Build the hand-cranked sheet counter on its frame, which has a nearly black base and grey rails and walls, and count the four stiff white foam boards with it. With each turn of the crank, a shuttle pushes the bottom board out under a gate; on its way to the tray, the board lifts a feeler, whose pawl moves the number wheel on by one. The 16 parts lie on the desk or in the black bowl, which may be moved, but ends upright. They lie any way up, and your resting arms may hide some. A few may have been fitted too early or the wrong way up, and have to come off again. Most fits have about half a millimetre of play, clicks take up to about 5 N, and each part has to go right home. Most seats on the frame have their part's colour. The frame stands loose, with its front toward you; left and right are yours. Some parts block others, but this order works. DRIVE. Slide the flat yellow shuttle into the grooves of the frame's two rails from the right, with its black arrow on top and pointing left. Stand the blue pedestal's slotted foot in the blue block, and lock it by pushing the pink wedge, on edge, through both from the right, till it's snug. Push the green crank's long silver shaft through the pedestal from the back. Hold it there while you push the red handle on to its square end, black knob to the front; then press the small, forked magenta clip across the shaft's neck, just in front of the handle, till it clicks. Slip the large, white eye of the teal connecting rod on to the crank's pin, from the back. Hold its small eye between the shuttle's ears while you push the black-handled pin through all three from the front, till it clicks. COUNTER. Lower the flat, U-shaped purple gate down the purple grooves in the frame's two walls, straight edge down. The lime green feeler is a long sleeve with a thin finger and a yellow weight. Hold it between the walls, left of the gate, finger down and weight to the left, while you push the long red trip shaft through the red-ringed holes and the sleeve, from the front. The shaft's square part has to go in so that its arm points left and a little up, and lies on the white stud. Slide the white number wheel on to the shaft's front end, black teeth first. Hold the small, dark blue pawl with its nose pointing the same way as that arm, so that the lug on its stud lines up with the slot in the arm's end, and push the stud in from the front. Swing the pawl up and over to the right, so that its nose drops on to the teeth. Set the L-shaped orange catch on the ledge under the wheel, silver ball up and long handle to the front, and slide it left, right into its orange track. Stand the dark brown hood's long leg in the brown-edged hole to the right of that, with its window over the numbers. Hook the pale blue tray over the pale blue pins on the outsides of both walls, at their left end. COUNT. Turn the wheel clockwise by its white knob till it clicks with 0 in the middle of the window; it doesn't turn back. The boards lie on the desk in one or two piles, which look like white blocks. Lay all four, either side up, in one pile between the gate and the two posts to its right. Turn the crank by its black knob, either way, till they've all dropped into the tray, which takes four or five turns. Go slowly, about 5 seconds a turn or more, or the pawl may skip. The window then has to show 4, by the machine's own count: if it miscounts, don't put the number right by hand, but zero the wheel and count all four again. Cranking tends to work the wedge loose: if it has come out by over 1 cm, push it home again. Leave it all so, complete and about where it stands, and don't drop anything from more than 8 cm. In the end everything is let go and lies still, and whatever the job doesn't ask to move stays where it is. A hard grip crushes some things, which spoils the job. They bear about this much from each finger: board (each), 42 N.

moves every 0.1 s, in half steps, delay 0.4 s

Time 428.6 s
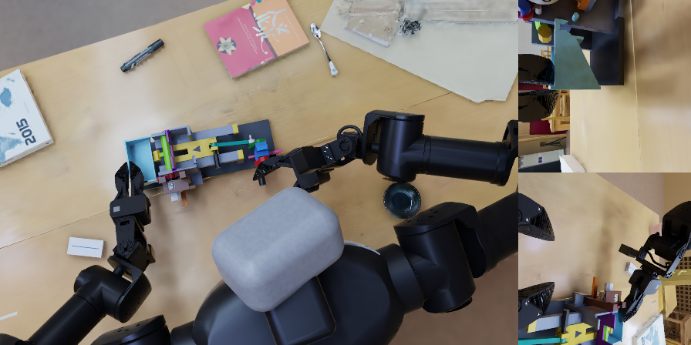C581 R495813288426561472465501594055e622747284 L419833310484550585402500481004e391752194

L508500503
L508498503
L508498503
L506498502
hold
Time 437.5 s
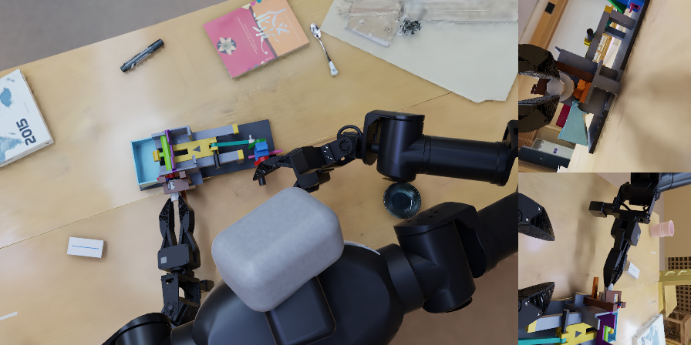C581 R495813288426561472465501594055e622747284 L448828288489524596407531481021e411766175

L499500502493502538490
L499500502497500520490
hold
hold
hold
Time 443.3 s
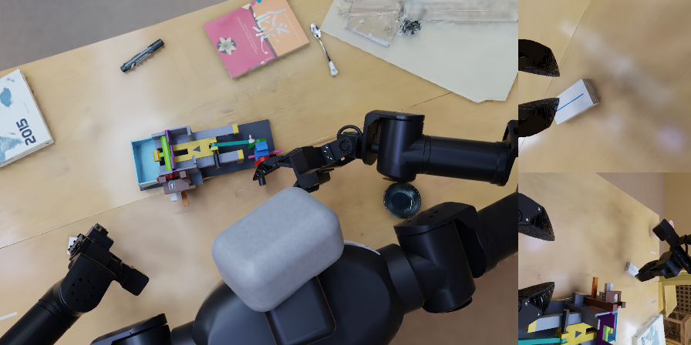C581 R495813288426561472465501594055e622747284 L394840265468593519442497419028e384728190

hold
hold
hold
L497502497497496497500e500498500
L489510488494488492500e499498502
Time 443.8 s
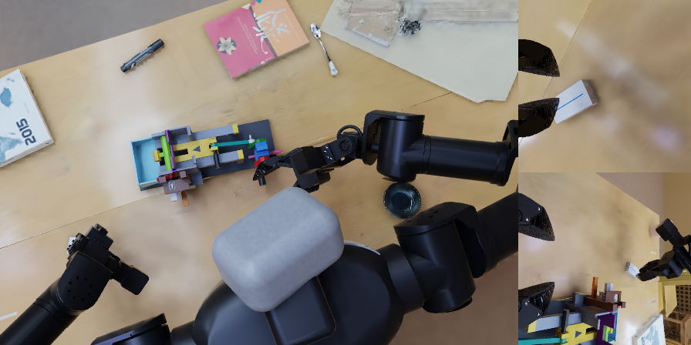C581 R495813288426561472465501594055e622747284 L395839264470594517443497418028e384727190

L478518484492480487500e499498502
L473520480489470483500e499500504
L474518483490464480500e499502504
L482514492493462477500e499502504
L483508500496462475500e499502504
L488502511498464476500e499502504
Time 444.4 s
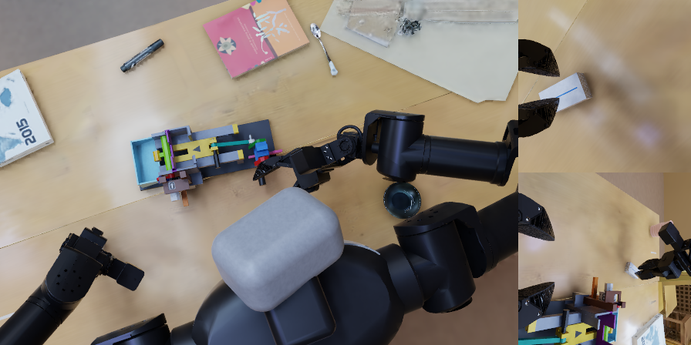C581 R495813288426561472465501594055e622747284 L393842261477597508453496412028e384727191

L491498514500472483500e499504504
L495498513501484490500e499502502
L501500504501494496500e500502500
hold
hold
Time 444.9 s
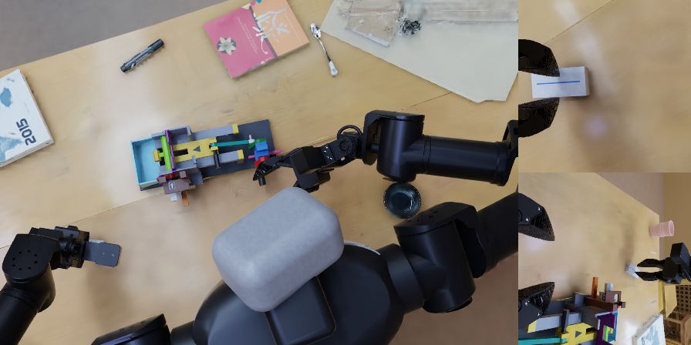C581 R495813288426561472465501594055e622747284 L390844258498600498484497401028e384727191

hold
hold
L500512500500500500530
L500524500501500498530
L504520499501500498522
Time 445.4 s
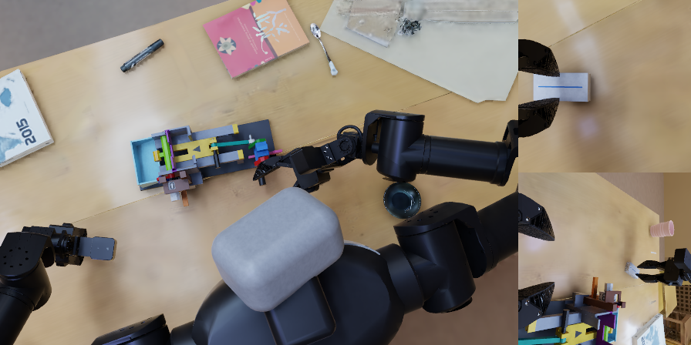C581 R495813288426561472465501594055e622747284 L390844259501600498489498401028e384727192

L503518497500500500508
L503518499
L503518497
L503514499
L503514499
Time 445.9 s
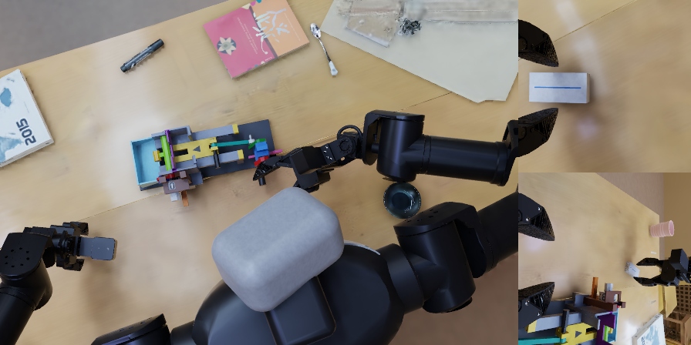C581 R495813288426561472465501594055e622747284 L390847260501600499489499401056e384729192

L503516499
L503514497
L503510497
L503506499500500500478
L503504499500500500478
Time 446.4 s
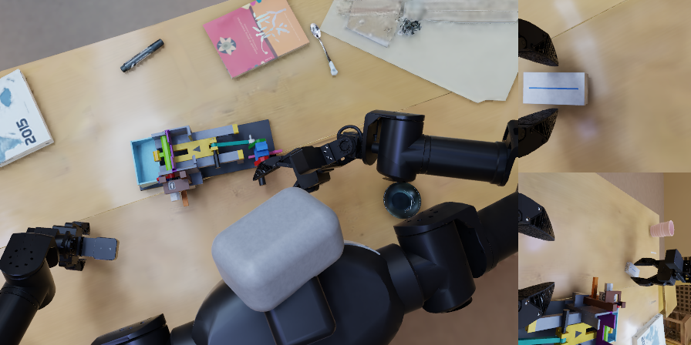C581 R495813288426561472465501594055e622747284 L390851260501600499489499401056e384732192

L503504499500502500483
L502504494500500500493
L502504494500500500494
L502504494498500499494
L502504494498500499504
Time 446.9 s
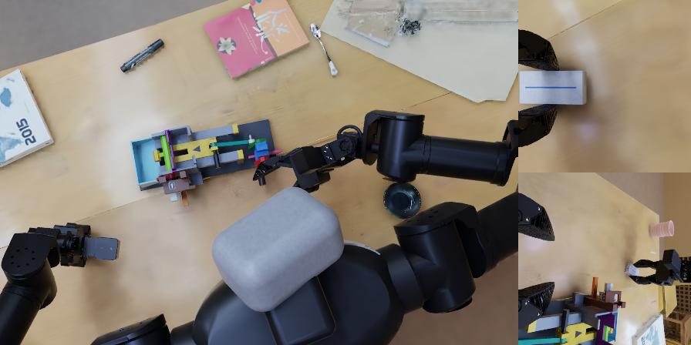C581 R495813288426561472465501594055e622747284 L390852260501600500489500401041e385733192

L502504494
L502504494
L502504494
L502504494
L502504494
